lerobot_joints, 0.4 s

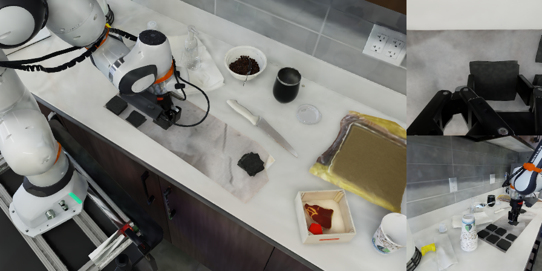R joints -13 -1 8 -161 -1 159 -13, 374 -32 49, -1 0 -100, -15 99 0, 54. Camera -50 -661 1043, 39 41 -82, 72 -69 0
{"j1.pos": -13.1, "j2.pos": -1.2, "j3.pos": 7.9, "j4.pos": -160.5, "j5.pos": -1.4, "j6.pos": 159.2, "j7.pos": -12.9, "grip.pos": 64}

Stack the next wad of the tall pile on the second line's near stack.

{"j1.pos": -7.3, "j2.pos": -3.8, "j3.pos": 13.7, "j4.pos": -167.3, "j5.pos": 1.8, "j6.pos": 163.9, "j7.pos": -3.9, "grip.pos": 16}
